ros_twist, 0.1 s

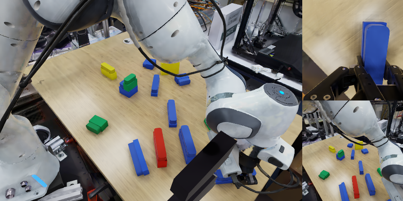R 527 -371 19, 0 0 -100, 46 89 0, 32. Camera 138 -487 624, 40 62 -68, 84 -54 0

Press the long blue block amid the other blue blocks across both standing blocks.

twist: {linear: {x: 0.000, y: 0.000, z: 0.000}, angular: {x: 0.00, y: 0.00, z: 0.00}}
gripper: {position: 0.000}
